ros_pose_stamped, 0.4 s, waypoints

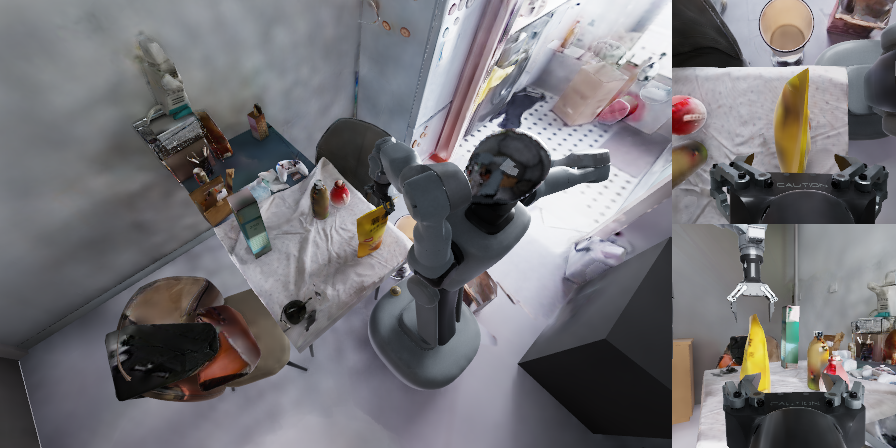R 276 -228 199, 41 91 0, 91 -41 0, 79. L 309 104 267, 1 0 -100, -100 6 -1, 100. Camera -98 659 1201, 41 -35 -84, -65 -76 0
right_pose: {position: {x: 0.2760, y: -0.2276, z: 0.1993}, orientation: {x: -0.594, y: -0.384, z: -0.594, w: 0.383}}
right_gripper: {position: 0.0790}
left_pose: {position: {x: 0.3089, y: 0.1037, z: 0.2666}, orientation: {x: -0.686, y: 0.727, z: -0.007, w: 0.004}}
left_gripper: {position: 0.1000}

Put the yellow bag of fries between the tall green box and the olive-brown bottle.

right_pose: {position: {x: 0.2760, y: -0.2275, z: 0.1993}, orientation: {x: -0.595, y: -0.383, z: -0.594, w: 0.383}}
right_gripper: {position: 0.0804}
left_pose: {position: {x: 0.3074, y: 0.1038, z: 0.2310}, orientation: {x: -0.684, y: 0.730, z: -0.005, w: 0.000}}
left_gripper: {position: 0.0683}
